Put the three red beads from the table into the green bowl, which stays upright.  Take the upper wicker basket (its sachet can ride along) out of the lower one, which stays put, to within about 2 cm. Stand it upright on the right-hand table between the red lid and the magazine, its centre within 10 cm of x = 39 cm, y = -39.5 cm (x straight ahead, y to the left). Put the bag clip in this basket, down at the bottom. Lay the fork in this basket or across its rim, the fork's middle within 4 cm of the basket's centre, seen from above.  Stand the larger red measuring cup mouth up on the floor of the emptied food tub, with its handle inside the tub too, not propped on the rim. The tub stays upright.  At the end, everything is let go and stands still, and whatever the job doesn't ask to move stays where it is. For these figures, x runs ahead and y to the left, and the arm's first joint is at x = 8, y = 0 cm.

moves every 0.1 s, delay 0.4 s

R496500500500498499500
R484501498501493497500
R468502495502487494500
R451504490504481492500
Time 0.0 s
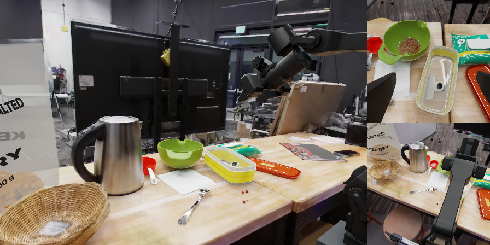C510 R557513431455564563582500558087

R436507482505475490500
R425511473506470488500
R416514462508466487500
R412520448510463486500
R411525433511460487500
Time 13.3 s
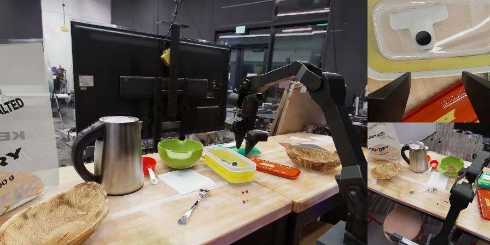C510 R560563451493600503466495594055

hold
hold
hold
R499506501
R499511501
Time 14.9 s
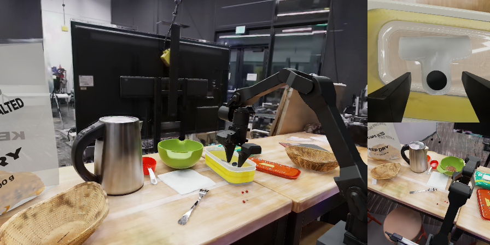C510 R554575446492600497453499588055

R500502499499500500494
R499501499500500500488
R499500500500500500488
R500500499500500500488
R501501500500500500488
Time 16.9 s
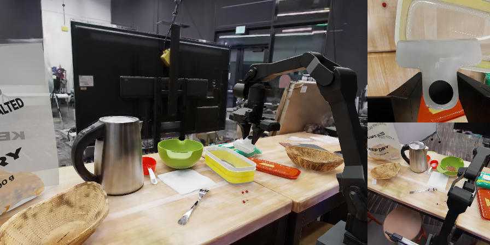C510 R568551444496600503445495584030

hold
hold
hold
hold
R503500503
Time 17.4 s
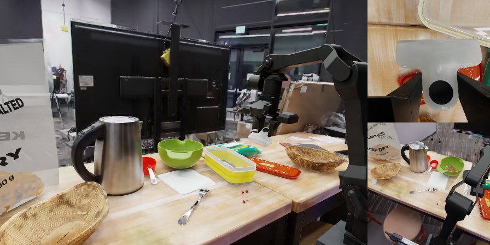C510 R578545443499600508439493579030

R511502514501498500500
R524505528502497500500
R537509540502496499500
R550513547503495499500
R563515549504495499500
R574517547505495498500
R582519540505494496500
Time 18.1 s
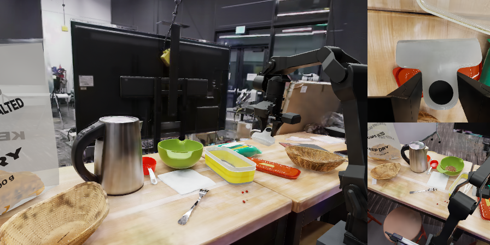C510 R585546450498600510438491578030

R583519532504494496500
R581519523503495496500
R571517515503496496500
R555514508503497497500
R533508504502498498500
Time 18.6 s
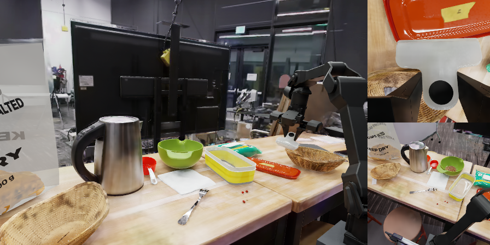C510 R620555472500599516431488571030

R512503501
hold
hold
hold
hold
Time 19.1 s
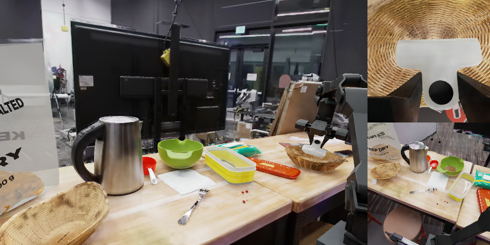C510 R648562477503598520426489567030

hold
R500506501
R500512501
R501516500
R501516500
R500513500
R500514500
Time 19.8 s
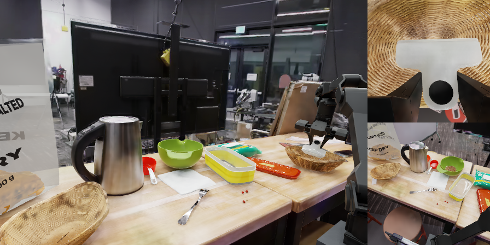C510 R648563477503598520426489566030

R500515500
R500516500
R500515500
R500514500
R500509500
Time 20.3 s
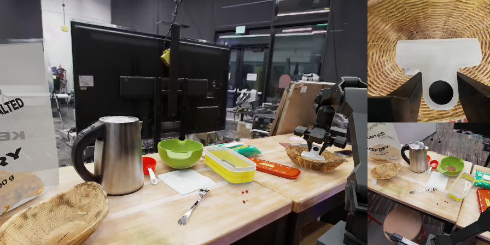C510 R648570477503598520426489566030

R500506500
R500504500499500500517
R500502500499500500517
R500502500500500500511
hold
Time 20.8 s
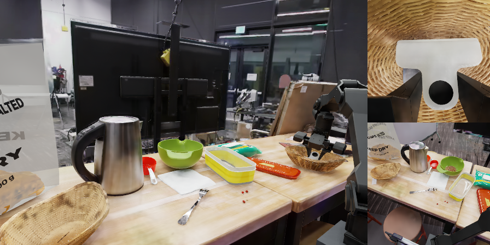C510 R648576477503598521426488566030

hold
hold
hold
R499477498
R496455497
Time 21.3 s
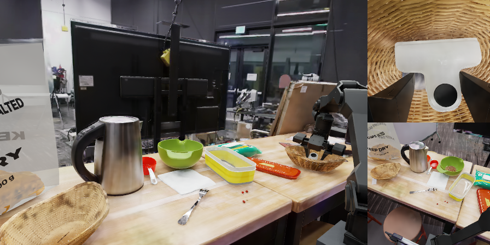C510 R647577477503598520426489566046

R483450488500499500500
R470459478498498501500
R463468474498498501494
R462471473498498501494
R462471473499498500493
R461471473499497500500
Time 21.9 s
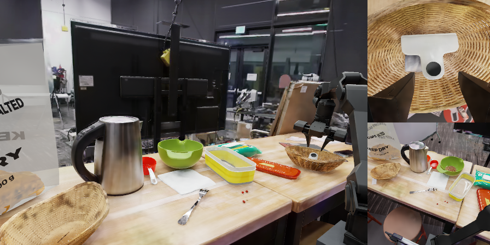C510 R643561474503598520425489565046

R461471472498497501494
R461471472498498501500
R460471472498498501494
R461471473
R477482484
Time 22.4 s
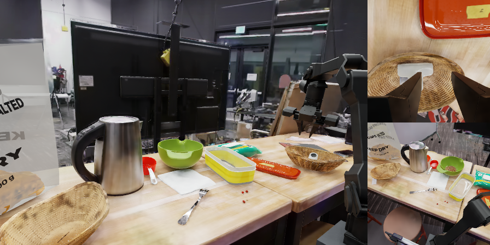C510 R624546462501598518422490562033

R493495495
hold
hold
hold
hold
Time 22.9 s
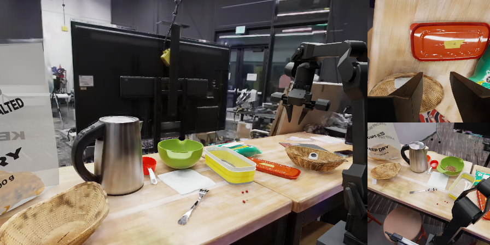C510 R607533451500599516421490561028

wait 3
R496502501500499500500
R486505502499498501500
R470510503499498502500
R455516502498497503500
R441521499498497503500
R431526494496497503500
R423529486496497503500
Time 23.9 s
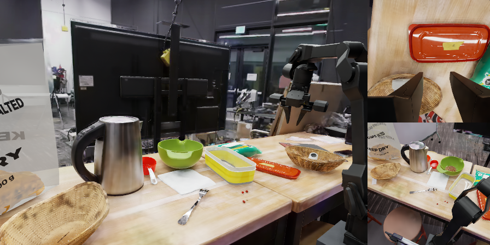C510 R604535451499599515420490559028

R416533476495496503500
R415535465494495503500
R416536454494495502500
R421536445495496501500
R429536437495496500500
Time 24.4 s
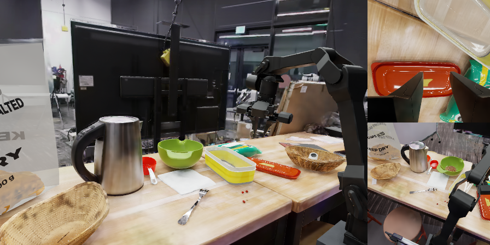C510 R571547448494599510417490555028

R439534432495496499500
R450532431495496499500
R460529434496497498500
R470526440496497498500
R480521449497498498500
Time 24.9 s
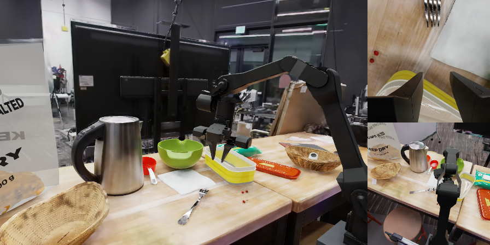C510 R532565423493600501413493548028

R487515462
R493508478
R498503492
hold
hold
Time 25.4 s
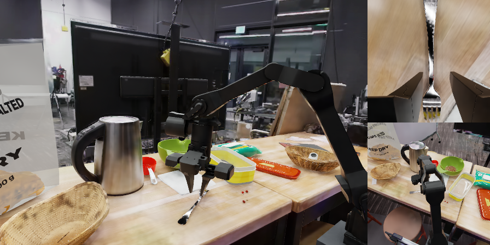C510 R515578393496600495410499543028

hold
hold
hold
hold
R501506501
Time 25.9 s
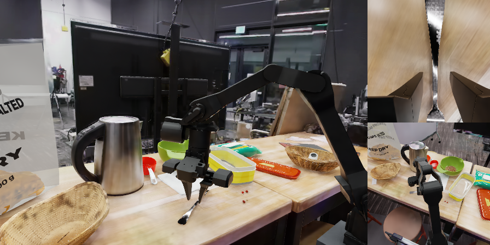C510 R514580389496600494410499544028

R501512501
R501514501
R501510501
R500506500
R500503499499500499472
R500502499499500499472
R500500499500500500487
R500500500500500500495
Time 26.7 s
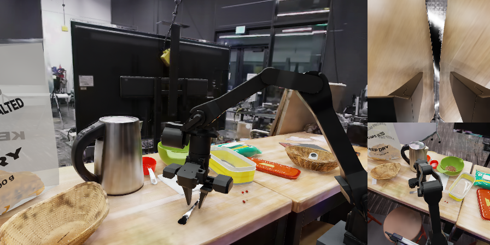C510 R515584390496600495410499544028

R500500500500500500495
R500500501500500500495
R507479503500502500495
R512458507500503500495
R522451516500506501495
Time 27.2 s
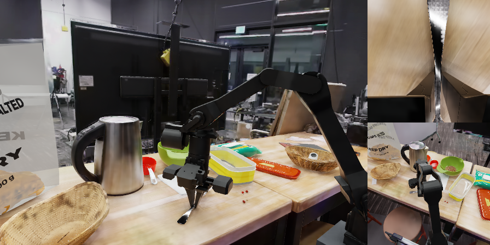C510 R515585390497600494410500544006

R530458522501508500495
R535462525501510500495
R535462524501509500495
R520477514501505500495
R506492505
hold
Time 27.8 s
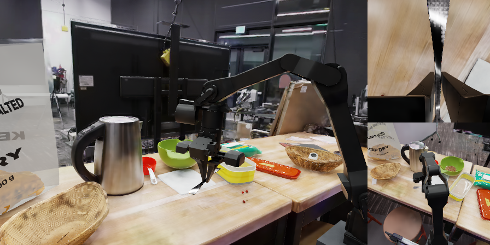C510 R524566397496600495415499553006

hold
hold
R501500504500502501495
R502499513500505501495
R505499526500510501495
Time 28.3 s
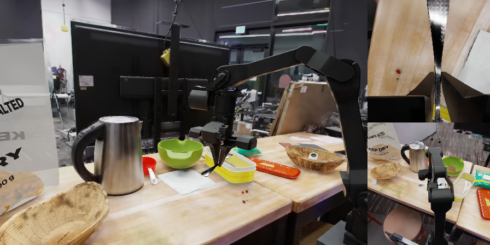C510 R531558401496600496418499557006

R510499540501516501495
R517500551501520501495
R525499561502524501495
R533499568502527501495
R543500572502530501495
R555500575502532501495
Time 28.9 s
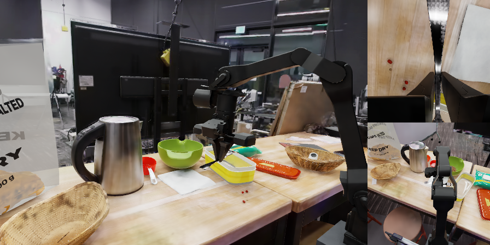C510 R534558413494600498429497570006

R566500573502534501495
R576502569502534501495
R585503562503534501495
R592503552503534500495
R596503542502533500495
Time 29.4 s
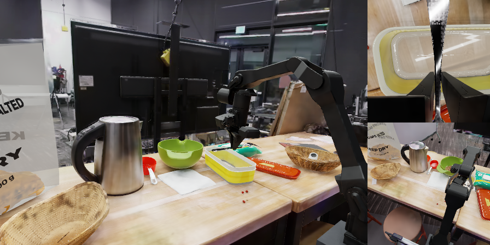C510 R555558448493600505472493596006

R595503532502531500495
R591503522502529500495
R584504513502526500495
R574504507502522500495
R561504502502517500495
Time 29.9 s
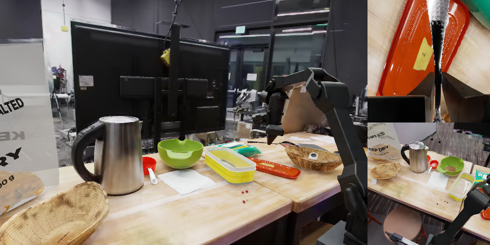C510 R595560473497599512525489596006

R544502499501513500495
R526501498501508500495
R510500500
R502500500
hold
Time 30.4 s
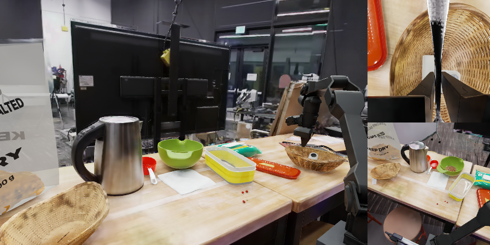C510 R637562479503599515564486575006

hold
hold
hold
hold
hold
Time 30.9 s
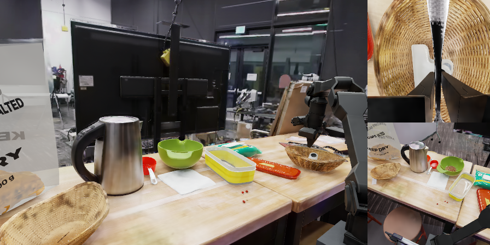C510 R641562479504599516568485572006

R500506500
R500513500
R500515501
R500513501
R500507501
R501505500
R500503500500500500517
R500501500500500500517
R500500499500500500515
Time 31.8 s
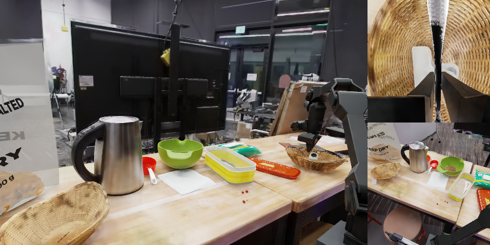C510 R641568479505599515568486572006

hold
hold
hold
hold
R495483493500498500500
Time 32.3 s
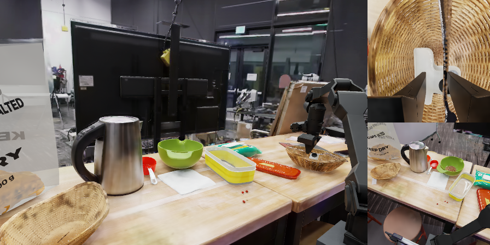C510 R641569479505599515568485572022

R488466486499496500500
R481461477500494500500
R474467471500492500500
R472474468500491501500
R472474467500491501500
R471473467500491500500
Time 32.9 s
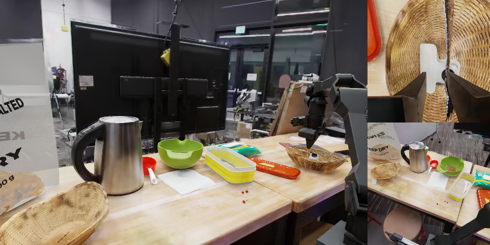C510 R638560475504599515566486574022

R472473466500492500500
R472474466499492500500
R473472467500491500500
R472473467500491501500
R471473466500491501500
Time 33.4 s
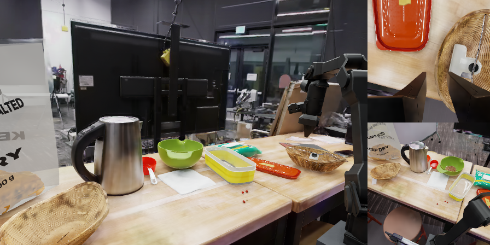C510 R624545459501599516554486583022

R483484479500495500500
R495495493
hold
hold
hold
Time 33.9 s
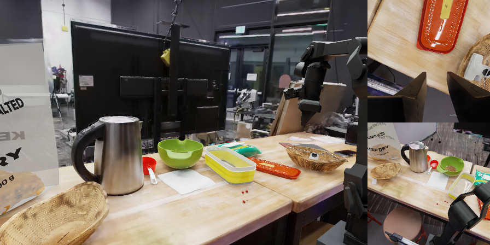C510 R610532444498599516541487590022

hold
R494503500499497500500
R480511500499491501500
R459523499498484502500
R441535493498476502500
R429543482497470502500
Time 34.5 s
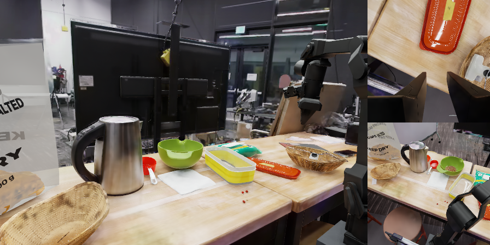C510 R610531443498599516541487590022

R423549469496466502500
R424552456495464502500
R431554444495464502500
R443550437496465502500
R458545436496468502500
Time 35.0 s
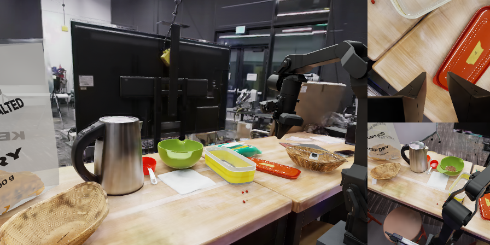C510 R585547438490599509505492600022

R471538441497473501500
R482528454498480501500
R491516472499488501500
R497505489499495501500
hold
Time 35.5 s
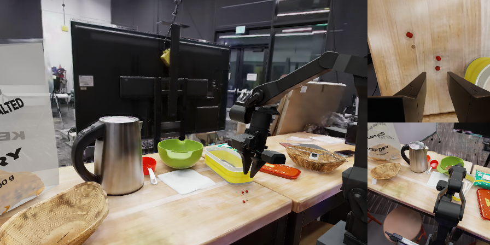C510 R556571409486599493448499586022

hold
hold
hold
R499501501
R499503500
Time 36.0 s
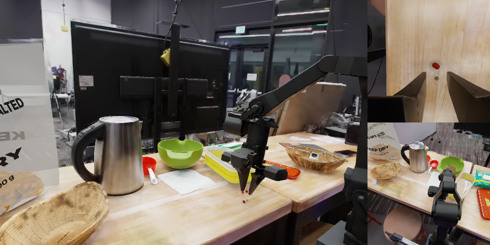C510 R553577400486598489436500577022

R499505500
R499506499
R499505499
R499504499
R500505499
R500506498
R499506499
R499505499
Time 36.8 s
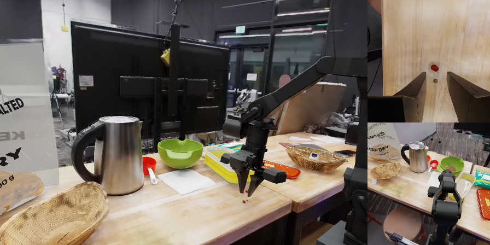C510 R552579400486598490436499577022

R500505498
R500505499
R499505499
R499505500
R500506499
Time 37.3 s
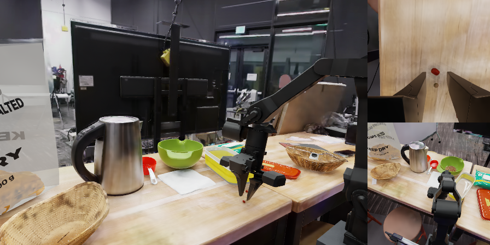C510 R552581399486598490436499577022

R500505498
R500503500
R500503500
R500504500
R500504500
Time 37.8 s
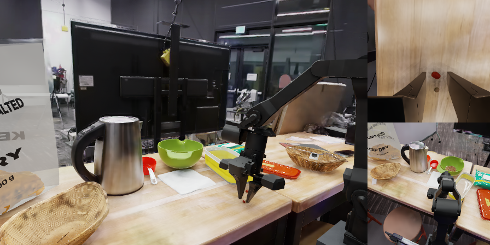C510 R552583399486598490436499577022

R501503500
R500500500
hold
R500500500
hold
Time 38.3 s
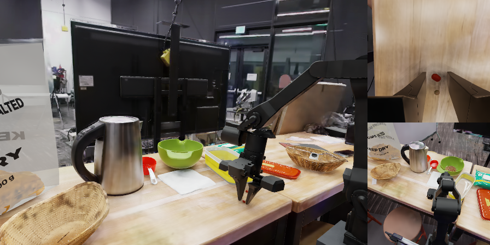C510 R551584399486598489436499577022

hold
R500500500500500500484
R500500500500500500484
R499498499
R500498499
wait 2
R496479508500505501506
R491458517500510502500
R484450526500515504500
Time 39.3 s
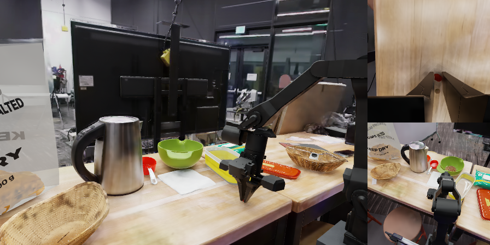C510 R552584399486598490436499577006

R480454530500518504500
R477455533500520505500
R477456533500520505500
R477456532499520505500
R477456532499520505500
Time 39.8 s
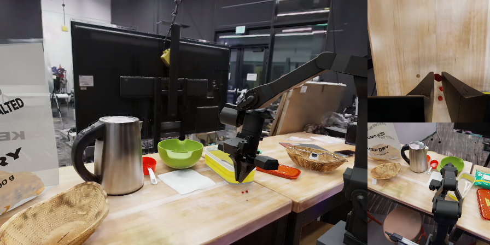C510 R547569407481598492448497585006

R477456532500520504500
R477456532500519504500
R487473519500511503500
R496492506500504501500
R500502500
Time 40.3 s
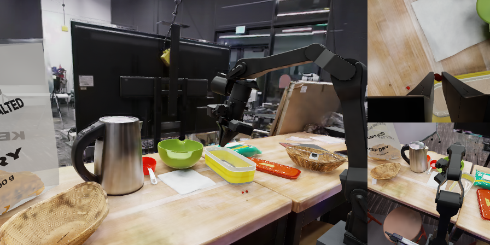C510 R535547424472596501481494598006

hold
hold
hold
R498502502500501500500
R492507510500506501500
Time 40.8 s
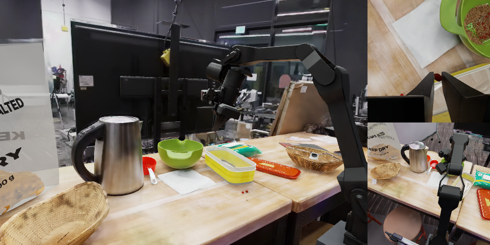C510 R530539430470595505495493600006

R485515521500513501500
R478522531500519502500
R474529537500522504500
R471533540500525505500
R470538542500527506500
R471539540500528507500
R473539537500526508500
